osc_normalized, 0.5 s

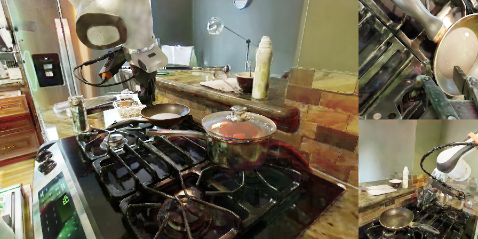R 492 99 174, 29 33 -90, 60 67 44, 34. Camera 179 -530 377, 52 77 -36, 83 -56 -2

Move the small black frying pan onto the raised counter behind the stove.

[0.047, 0.039, -0.039, 0.026, -0.030, -0.051, 0.22]
